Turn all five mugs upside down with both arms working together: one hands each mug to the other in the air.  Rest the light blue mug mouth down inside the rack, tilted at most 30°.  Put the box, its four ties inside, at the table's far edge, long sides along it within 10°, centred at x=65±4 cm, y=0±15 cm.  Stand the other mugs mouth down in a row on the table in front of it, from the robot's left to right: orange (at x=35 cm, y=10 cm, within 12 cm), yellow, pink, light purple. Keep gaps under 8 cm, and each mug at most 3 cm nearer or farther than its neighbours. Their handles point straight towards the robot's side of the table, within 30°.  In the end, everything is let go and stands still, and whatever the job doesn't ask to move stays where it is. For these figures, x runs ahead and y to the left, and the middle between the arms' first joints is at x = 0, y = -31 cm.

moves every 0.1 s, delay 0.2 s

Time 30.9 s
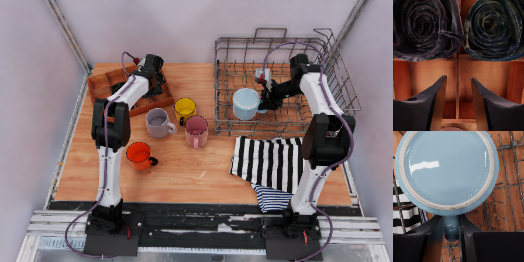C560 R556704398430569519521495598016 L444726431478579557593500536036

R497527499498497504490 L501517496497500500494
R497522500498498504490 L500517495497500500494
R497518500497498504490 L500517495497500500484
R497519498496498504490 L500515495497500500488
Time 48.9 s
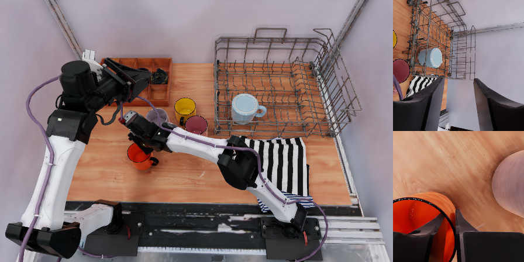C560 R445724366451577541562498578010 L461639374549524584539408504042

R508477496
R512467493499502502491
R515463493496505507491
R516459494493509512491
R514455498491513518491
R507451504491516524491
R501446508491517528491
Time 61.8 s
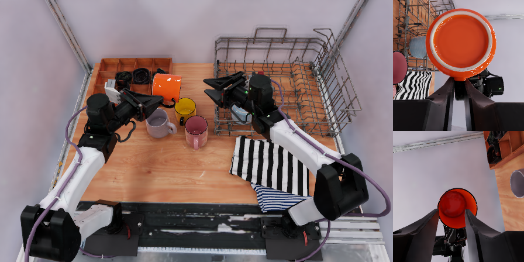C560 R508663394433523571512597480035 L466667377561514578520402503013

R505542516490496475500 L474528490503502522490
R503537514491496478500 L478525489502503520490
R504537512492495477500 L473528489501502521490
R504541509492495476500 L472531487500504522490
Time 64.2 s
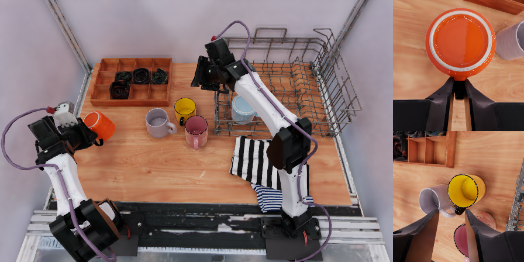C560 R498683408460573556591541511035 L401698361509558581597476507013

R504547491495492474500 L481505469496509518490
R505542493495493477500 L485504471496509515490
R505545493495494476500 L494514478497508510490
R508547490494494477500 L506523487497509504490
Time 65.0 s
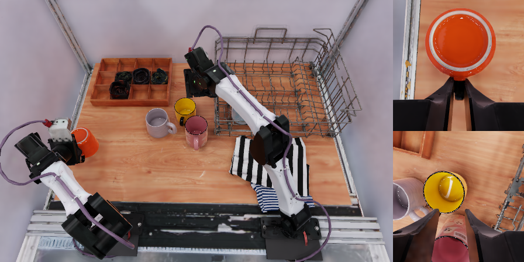C560 R494697408476581554596511526035 L390707350498564577600499503013

R510533495494500488500 L507498500502505499490
R509534496494500489500 L508499499501504498490
R508533495494500490500 L509500498501504497490
R507530494495500490500 L510500498501504497490
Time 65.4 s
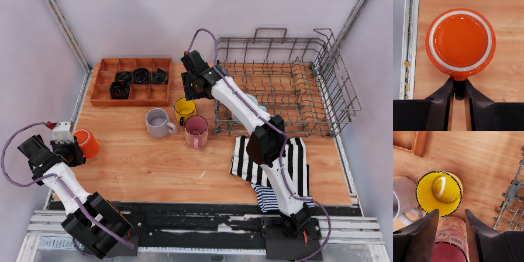C560 R495701409480582554596505527035 L390707351497563577600501503013

R506529495495500491500 L510500498500504497490
R505530495495500491500 L510501498500504496490
R505529494495500492500 L509501497500503496490
R505525494495500493500 L506501497500501497490
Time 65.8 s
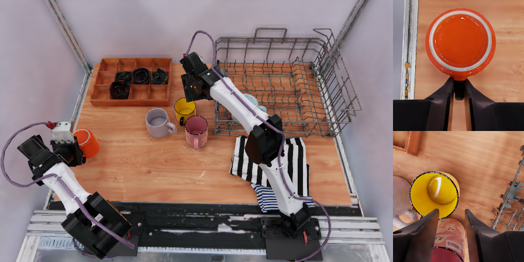C560 R495703409482583553596502528035 L390707351499563578600501500013

R505521494495500494500 L503500498
R505521494495501494500 L502500499
R505521493495501494500
R505521494495501494500
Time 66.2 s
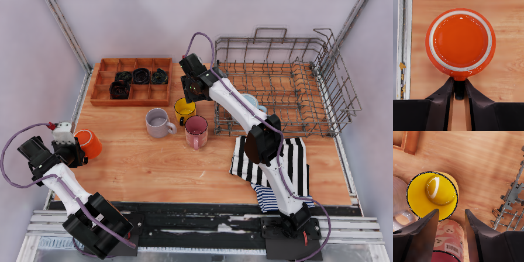C560 R495704409483583553596501529035 L392707351502562578600499499013

R505519493495501494500
R505515493496501495500
R504507494497500497500
R503499497
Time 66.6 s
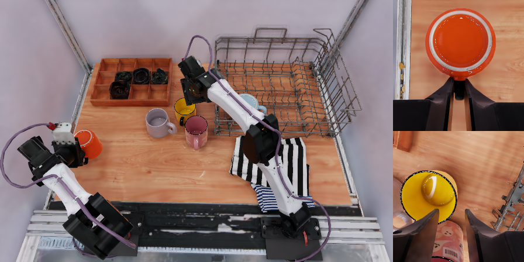C560 R496710408487585551596498529035 L392707350502562578600499499013

R502498498
R502497499
R501497500
R500497501
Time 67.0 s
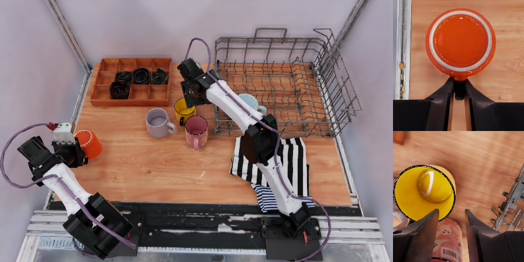C560 R496711407488586549596497529035 L392707350502562578600499499013

R500497500
R500497501
R500497501
R500497501
R500497500
R500497500
R499503505 L497510499
R498509509 L496521498499500502490
R496519513 L496526498
R494529517 L494524500
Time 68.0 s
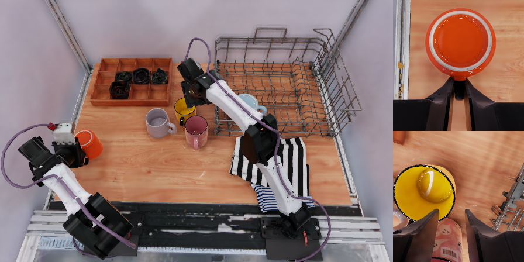C560 R496710407488586549596497529035 L393710350502563578600497499013

R495538519 L491518503501500503490
R495541521 L490514504502500504490
R496533519 L491511504502501504490
R496524518 L492509503502501504490
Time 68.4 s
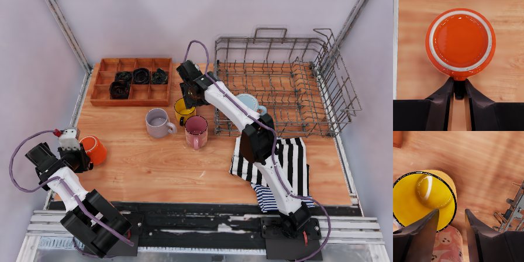C560 R495718410489587548596496529035 L393718349503564577600496500013

R495515515502500503500 L493505503501501504490
R495511513502500503500 L494503503501501503490
R495510511 L494502503501501503490
R496510509 L495503503
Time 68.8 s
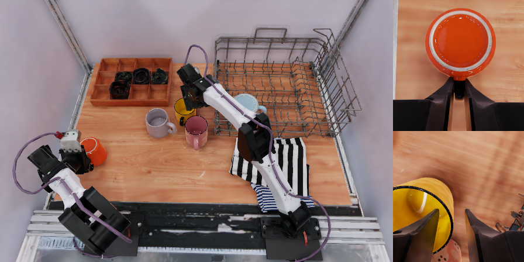C560 R495722412489586549596496529035 L392720349502563577600497500013

R497510508501500502494 L496504502
R498509507500500502494 L496504501
R498509506500500501484 L497502501
R499509504500500501488 L497502501
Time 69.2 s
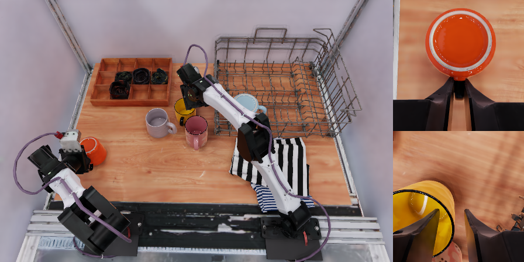C560 R494721413488586550596496528030 L392720349502563578600498500013

R499508503500499501474 L497501501500501502534
R499506503500499501481 L496501501500501502534
R500506501499499501490 L497501501500501501531
R501505501499500500494 L500504498
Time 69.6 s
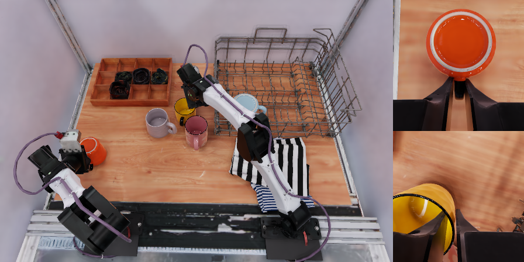C560 R494722414488585551596497529006 L391719350500562579600500499044

R501501499499500500494 L502505497498500498500
R502496497499500500494 L502503497
R502485495500500501494 L502498495
R503473493500501502494 L502495493
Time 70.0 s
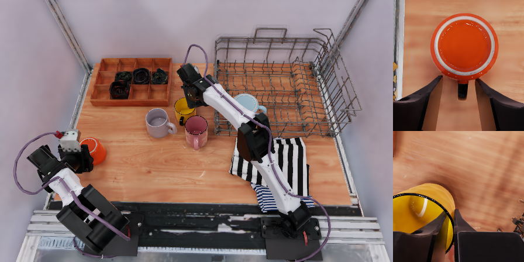C560 R494722414488585551596497529007 L391720351501562579600501499046

R499458499504503507494 L502484488
R496444506508505512494 L502472485
R491428515514507519494 L506459486500500497518
R490429516514506518494 L509469490500501497518
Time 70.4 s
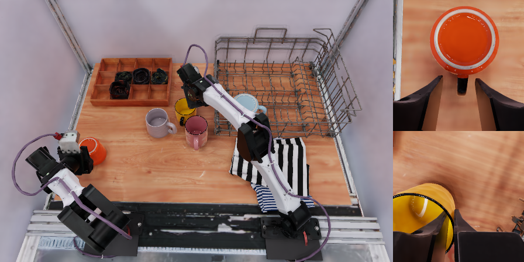C560 R494722413488586550596497528007 L390718348500563578600500500046

R486416522518507523494 L517472490499502492513
R486426520516505520494 L517487491498501491506
R483424522518505522494 L523486499499500486505
R482420523520506524494 L530485509501500482500
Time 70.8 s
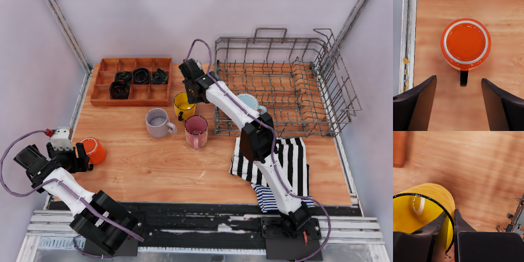C560 R494713416484581556597504523007 L391708346501561579600498500065

R483425520518505522494 L527487509501500484500
R487430516516504520494 L520489507501499488500
R489434514514503518494 L514491504500498490500
R487429516516503521494 L522488509500498486500
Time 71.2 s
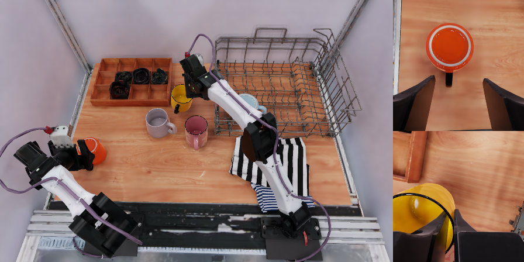C560 R491706420479575563597511520007 L396706348508560579599488499068

R484421519519504525494 L532484515500499480500
R485423517518503523494 L528485513500499483500
R487426514517502520494 L517488508500498488500
R489430511515502518494 L510492504500497491500
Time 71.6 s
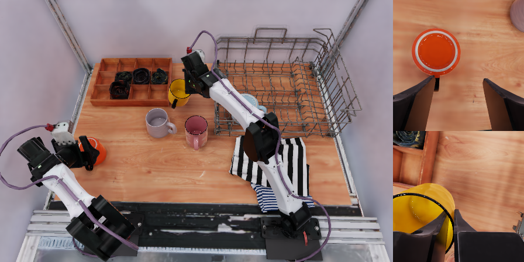C560 R490702422474570567597518518007 L402704351516559579597476499068

R486422512518502522494 L519488508500497486500
R488426511516502521494 L518488508500499488500
R489428509516501520494 L515489507500499491500
R486417512519502524494 L518485510501498487500
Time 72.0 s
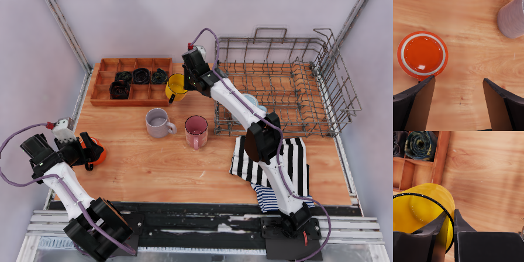C560 R488698424471565570596524518007 L406703352520558579594466501068

R488422510517501522494 L515486509501498489500
R490426509516501520494 L513487508501499492500
R492431507514501517494 L506489506501499495500
R489422507517501522494 L516484510501499490500
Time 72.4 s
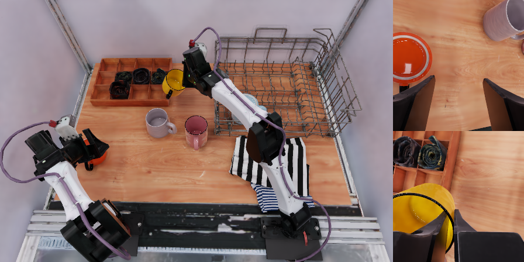C560 R486693426467559574594530518007 L410702354524556579590457503068

R490424506517501521494 L515485509501500491500
R491425505516500520494 L513487508501500492500
R492427504515500517494 L505489505501499496500
R488416505518500523494 L515486509500499490500
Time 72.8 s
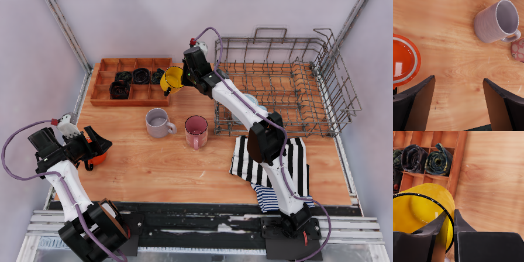C560 R485692427465555576592534517007 L413701355528555579588452502068

R489419505518500522494 L514486509501499491500
R490421504517500521494 L513487508501500492500
R492425502516499518494 L505490505501499496500
R488417500518499523494 L515484508500499490500
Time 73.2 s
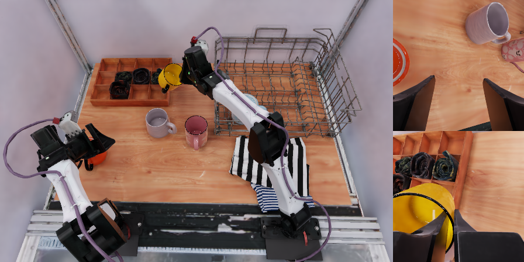C560 R484689428463550578590539518007 L416699356531553578584446503068

R489421499517499522494 L514485508500499491500
R490423499516499521494 L512486507501500493500
R491424499515499518494 L505489505501499496500
R493427498515499516494 L502491504
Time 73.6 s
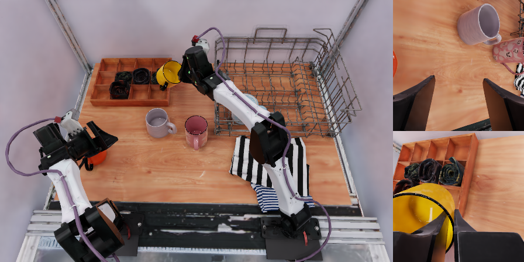C560 R483686428460546580588543519007 L419698357535552578580441504068

R488418496518498522494 L514485507501499491500
R488419496518498522494 L514485507501500491500
R490422497517498520494 L512486506501500493500
R487422494518497524494 L517482507500499489500
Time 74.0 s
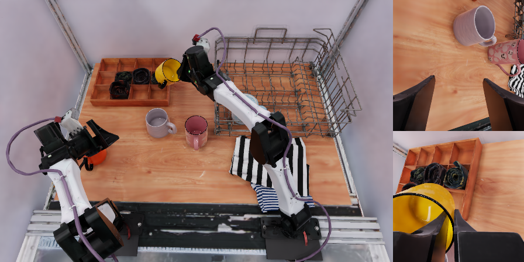C560 R482683428458541581585548520007 L422697358537551578577436505068

R483426490519496528494 L526476509499499483500
R479432480519493532494 L536469510498500478500
R476431473520491535494 L538464510498499475500
R478430476519492530494 L526469508499498481500
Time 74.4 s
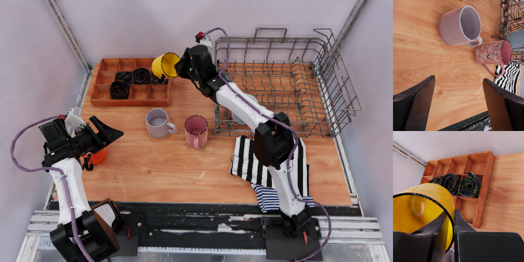C560 R480678428453530583578557524007 L428694360544547576568427506068

R483427482518494525494 L514477505501497488500
R489424489517496520494 L504485504501497494500
R493434478515494524494 L512479504501498490500
R493447463513491527494 L522471504500499485500
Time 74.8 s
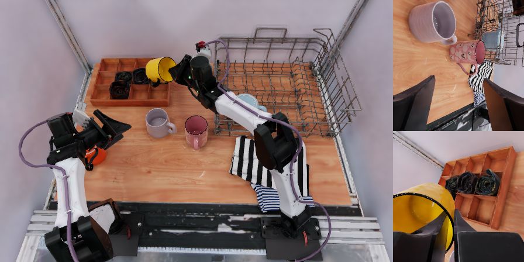C560 R475676423446518582568567530007 L435689361550541576555417509068

R493452463512491525494 L522471503500500486500
R492453459511489526494 L522468502500500485500
R494449456511488527494 L520467503500499484500
R500450451510487528494 L522465503499499483500
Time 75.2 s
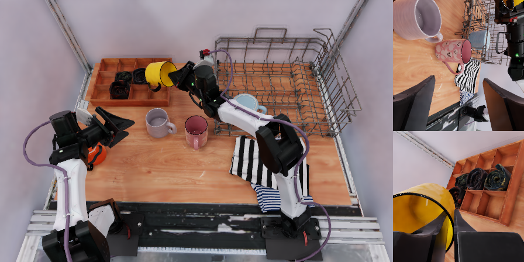C560 R475679416441513580559574532007 L440684362555537575545411511068

R506449449508487528494 L524462501500500482500
R509447449507487529494 L523459500499500482500
R512448450506487528494 L522459499500500482500
R516446453504487527494 L523457498499501482500
